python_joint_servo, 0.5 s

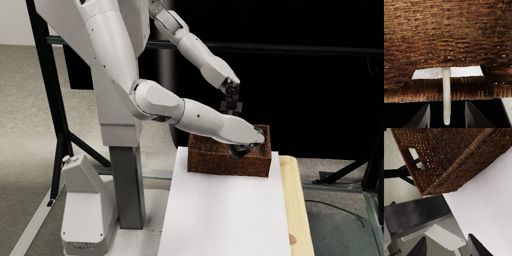R joints -27 -33 51 57 -14 -46 77, 474 -181 251, -39 63 -67, 51 -46 -73, 34. L joints 24 24 -59 -61 -48 30 63, 496 184 147, 1 19 -98, -99 10 1, 30. Torso joints -30. Base. Camera 391 -1547 1277, -4 82 -56, 100 5 0
right.servo_j([-0.470, -0.581, 0.888, 0.994, -0.252, -0.805, 1.344])
right.gripper.move(0.034)
left.servo_j([0.422, 0.424, -1.027, -1.069, -0.831, 0.526, 1.091])
left.gripper.move(0.030)
torso.move(-0.030)
base.move(0.000, 0.000, 0.000)

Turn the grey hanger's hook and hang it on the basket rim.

left.servo_j([0.421, 0.438, -1.027, -1.121, -0.831, 0.547, 1.125])
left.gripper.move(0.034)
base.move(0.000, 0.000, -0.001)
